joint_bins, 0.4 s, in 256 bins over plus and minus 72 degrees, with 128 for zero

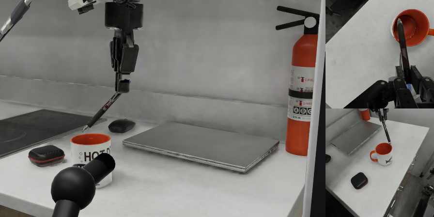R joints -9 -2 13 -116 2 111 42, 527 43 211, -5 3 -100, 63 78 -1, 13. Camera -117 -449 350, 83 51 -23, 52 -85 0

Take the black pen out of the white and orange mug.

122 125 121 117 142 123 131 0
